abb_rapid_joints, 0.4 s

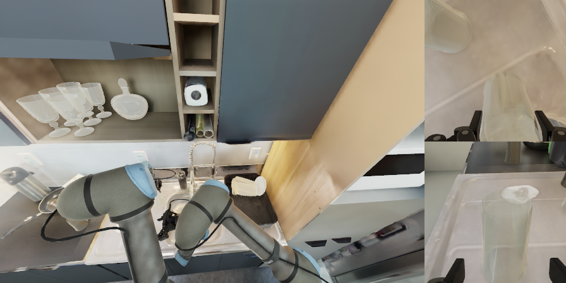R joints -37 -159 -103 45 120 -20, 416 299 69, 3 87 -50, 100 -3 0, 87. L joints -71 -131 -101 -40 90 -41, 624 340 102, 0 0 -100, 87 -50 0, 57. Camera 51 4 1042, 78 -8 -62, -8 -100 3
T_ROB_R: MoveAbsJ [-36.8,-158.8,-103.4,45.3,120.1,-20.1], vmax, fine, tool0;
T_ROB_R: g_MoveTo 87.3;
T_ROB_L: MoveAbsJ [-70.6,-131.0,-101.0,-39.8,89.9,-40.6], vmax, fine, tool0;
T_ROB_L: g_MoveTo 57.0;

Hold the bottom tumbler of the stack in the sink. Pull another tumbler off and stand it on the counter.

T_ROB_R: g_MoveTo 87.4;
T_ROB_L: MoveAbsJ [-70.6,-131.5,-101.1,-39.2,89.8,-40.6], vmax, fine, tool0;
T_ROB_L: g_MoveTo 77.7;
